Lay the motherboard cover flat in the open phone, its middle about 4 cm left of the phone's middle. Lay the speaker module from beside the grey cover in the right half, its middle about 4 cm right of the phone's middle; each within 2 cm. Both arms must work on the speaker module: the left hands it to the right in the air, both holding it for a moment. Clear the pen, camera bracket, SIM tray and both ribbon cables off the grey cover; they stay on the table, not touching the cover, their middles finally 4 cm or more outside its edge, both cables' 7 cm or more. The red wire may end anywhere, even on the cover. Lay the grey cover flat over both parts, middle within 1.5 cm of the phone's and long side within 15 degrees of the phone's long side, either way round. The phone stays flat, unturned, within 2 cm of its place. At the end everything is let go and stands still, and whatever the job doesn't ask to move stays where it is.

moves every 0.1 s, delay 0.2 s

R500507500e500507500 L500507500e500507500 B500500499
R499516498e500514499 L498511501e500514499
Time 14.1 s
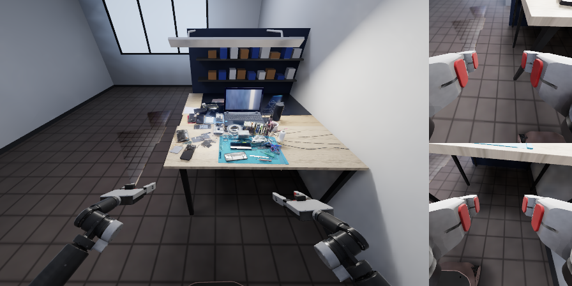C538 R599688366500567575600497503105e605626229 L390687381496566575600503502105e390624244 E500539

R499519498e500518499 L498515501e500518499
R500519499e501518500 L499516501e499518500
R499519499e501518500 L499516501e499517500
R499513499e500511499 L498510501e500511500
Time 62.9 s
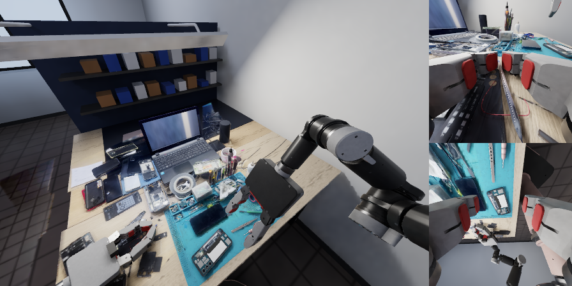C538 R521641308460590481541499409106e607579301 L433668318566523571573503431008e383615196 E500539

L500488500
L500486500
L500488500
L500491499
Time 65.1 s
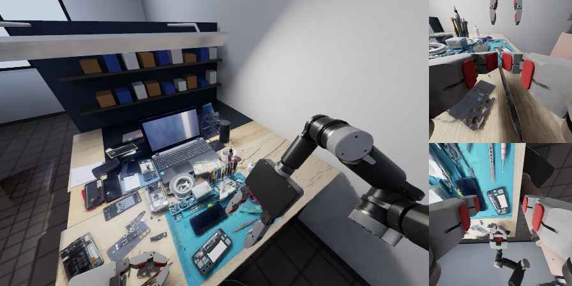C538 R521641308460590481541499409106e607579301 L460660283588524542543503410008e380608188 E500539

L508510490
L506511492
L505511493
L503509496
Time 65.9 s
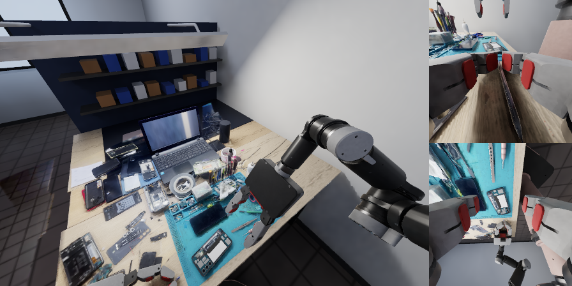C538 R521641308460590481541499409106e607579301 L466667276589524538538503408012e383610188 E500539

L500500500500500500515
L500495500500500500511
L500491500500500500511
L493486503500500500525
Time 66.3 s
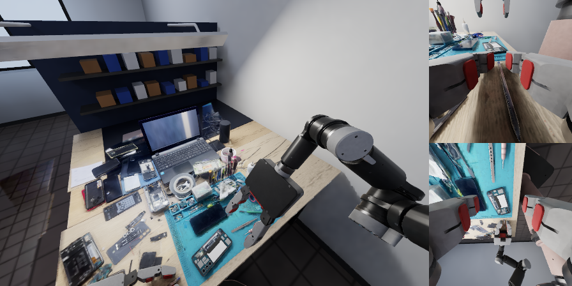C538 R521641308460590481541499409106e607579301 L466667276589524538538503408033e383609188 E500539

L487482505500500500527
L472490512500500500533e487501510
L458499519500500500526e480506521
L457502521500503499528
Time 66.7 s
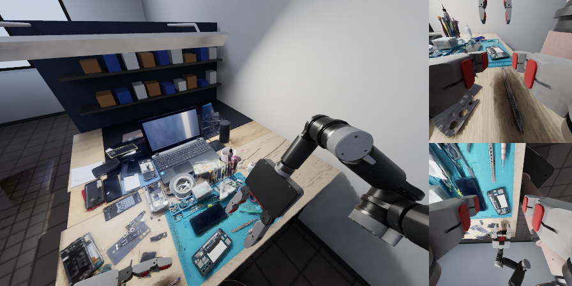C538 R521641308460590481541499409106e607579301 L461661278590523538538503408069e379608189 E500539

L459504520501507499520
L471505514501514499507
L485503510501519498500
L490503506501517498500
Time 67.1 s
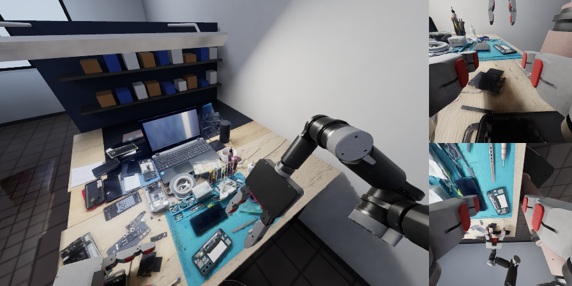C538 R521641308460590481541499409106e607579301 L444662284593522530530502405106e368611205 E500539

L493501507501513497500
L495501505500509498500
L497500505500505499500
L499499503
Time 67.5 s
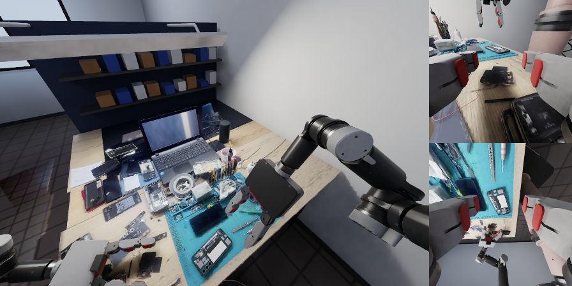C538 R521641308460590481540499409106e607579301 L440662287598517509508503400106e359612232 E500539

hold
hold
hold
hold
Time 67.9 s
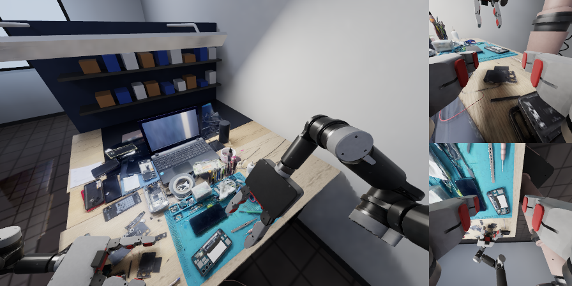C538 R521641308460590481541499409106e607579301 L440662288598517506505503400106e358612238 E500539

hold
L498503499500501501478
L497507499501501501478
L497507500
L497507500500501500500
L499506500
L500505501
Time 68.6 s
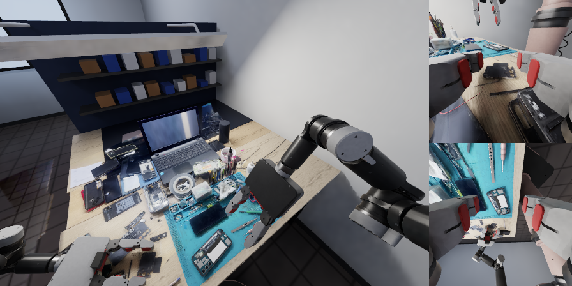C538 R521641308460590481541499409106e607579301 L438665287598518505504504400084e358611240 E500539

L500504501
L500504500
L500503500
L500502500
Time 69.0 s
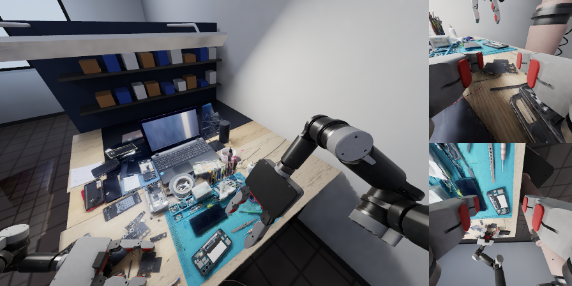C538 R521641308460590481541499409106e607579301 L438667287598518504503504400084e359611244 E500539

hold
L500501500
hold
hold
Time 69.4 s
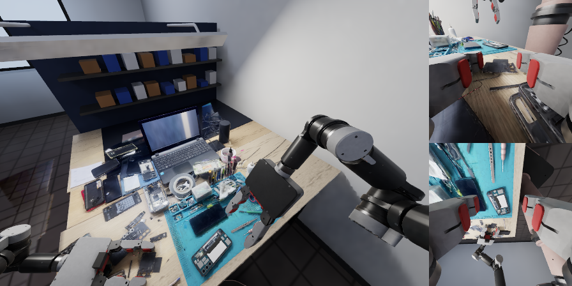C538 R521641308460590481541499409106e607579301 L438668287598517504503504400084e359611245 E500539

hold
hold
L500501500499500500500
hold
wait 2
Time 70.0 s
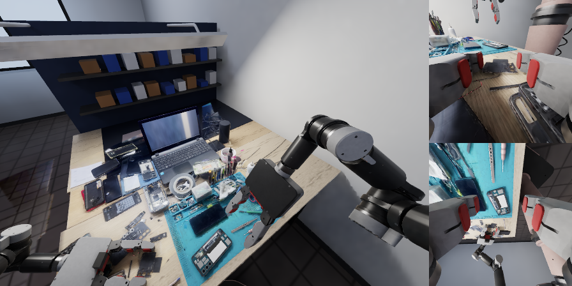C538 R521641308460590481541499409106e607579301 L438668287598517503503503400084e360611246 E500539

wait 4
L500500500500500500491
L500500500500500500491
L500500500500500500495
L500500500500500500493
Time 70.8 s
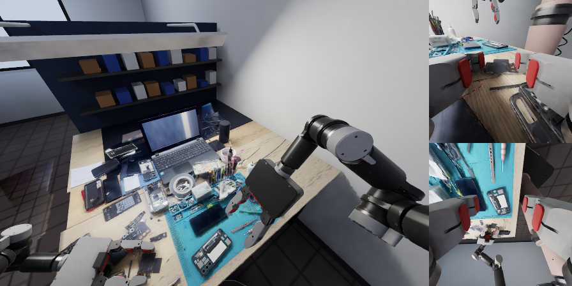C538 R521641308460590481541499409106e607579301 L438668287598517503503503400075e360611246 E500539

L500500500500500500508
hold
L500500500500500500505
hold
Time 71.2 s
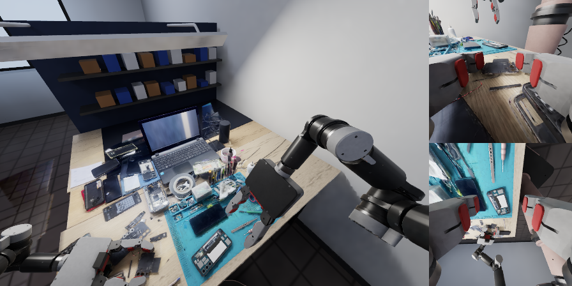C538 R521641308460590481541499409106e607579301 L438668287598517503503503400066e360611246 E500539

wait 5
L503500500
L506500501
L513500502500500499500
L518500503
L522499503500500498500
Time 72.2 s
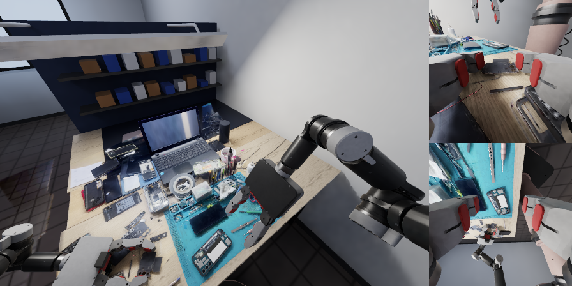C538 R521641308460590481541499409106e607579301 L440668288598517503503503400067e360612245 E500539

L525499503
L519496502500500498500
L511493501
L507495502500495499500
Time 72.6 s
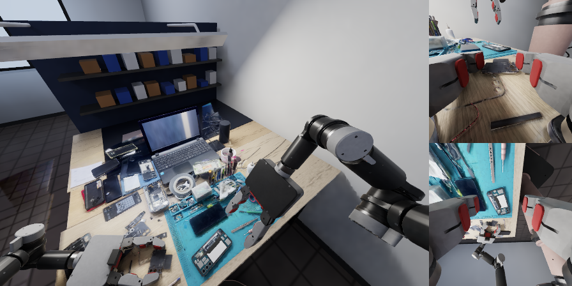C538 R521641308460590481541499409106e607579301 L450667289599515503503503400067e364615242 E500539

L505497502500491500500
L506499501499488500500
L507500503500486500500
L507499503500485500500
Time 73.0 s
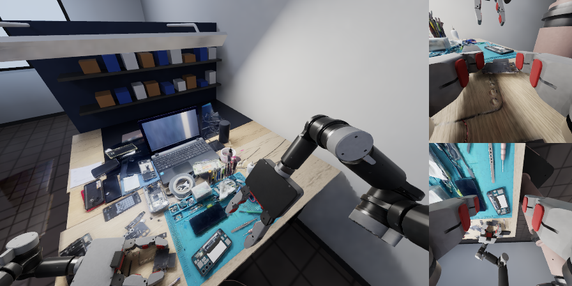C538 R521641308460590481541499409106e607579301 L453666290598515512512503401067e366617232 E500539

L507500502499484500500e527502448
L508500502500484500500e532500452
L508499504501485500500
L507500503500486499500
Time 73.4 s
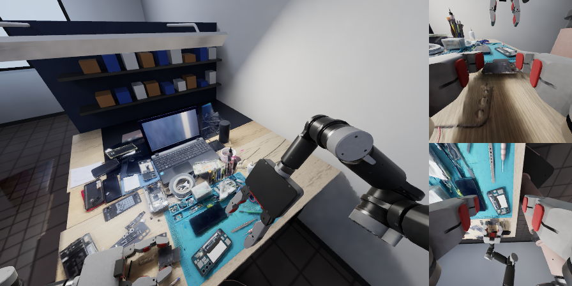C538 R521641308460590481541499409106e607579301 L456666293593514535535503406067e374618210 E500539

L506500503499487499500
L504503501499491500500
L503505500500495500500
L502505500
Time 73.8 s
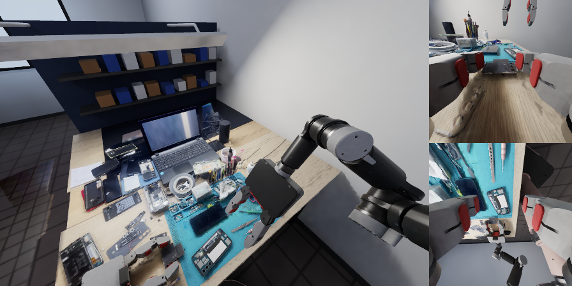C538 R521641308460590481541499409106e607579301 L459666295584514553553502415067e386616196 E500539

L500504500
L500502501
hold
L500498500
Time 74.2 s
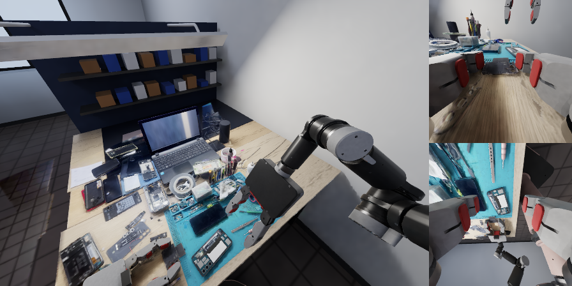C538 R521641308460590481541499409106e607579301 L459668294582514556556503417067e389615194 E500539

L500496499
L500491500
L500487500
L500489500
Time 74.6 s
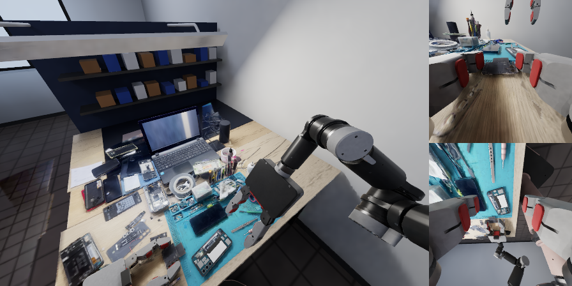C538 R521641308460590481541499409106e607579301 L459666295582514556556502417067e389615194 E500539

L500493500
L500497500
hold
hold
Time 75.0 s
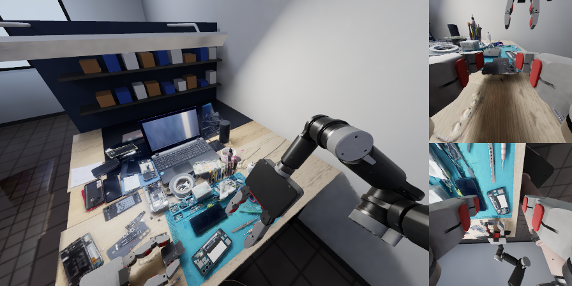C538 R521641308460590481541499409106e607579301 L460662295582514556556502417067e390614192 E500539

hold
L504499499
L507499499
L516498498499499501500
L524497497499498501500
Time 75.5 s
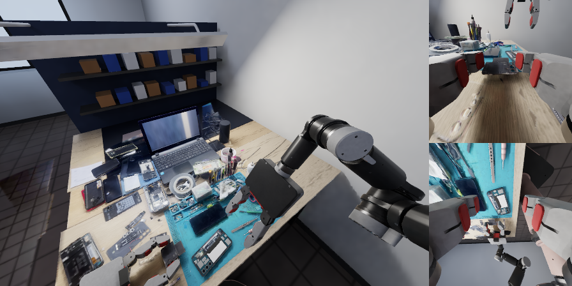C538 R521641308460590481541499409106e607579301 L460662295582514556556503417067e391613191 E500539

L534496495499497501500
L541496495499496502500
L541496494499497501500
L537498495498496501500
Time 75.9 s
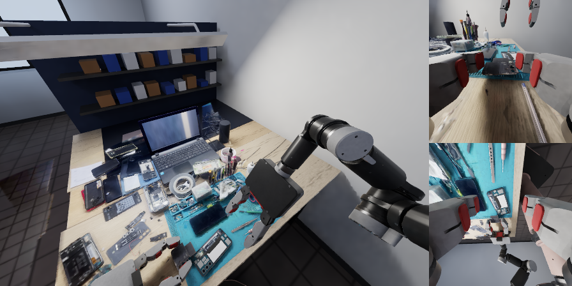C538 R521641308460590481541499409106e607579301 L472662293579517558559503419067e400610186 E500539

L529500496499497501500e528488491
L522501497499499501500
L516503499
L513505498
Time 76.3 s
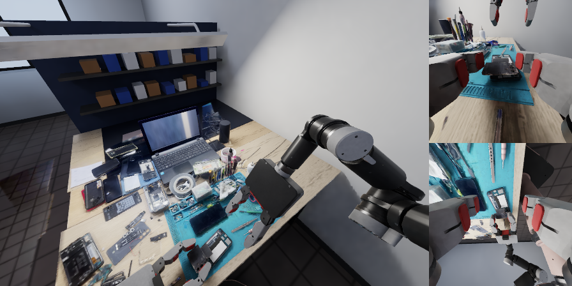C538 R521641308460590481541499409106e607579301 L487662292577520561562503422067e413606181 E500539

L507505499e488504500
L502504500e483505500
L502502498501501500511
L501501499501500500511
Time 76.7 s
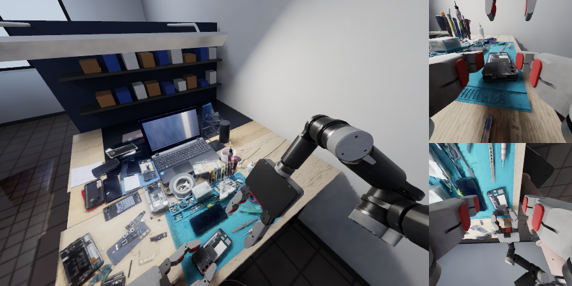C538 R521641308460590481541499409106e607579301 L490664292576522562563502422067e414605181 E500539

L501500500500500499511
L500500500500500500513
L498495500500500500508
L497491500500500500505e491497495
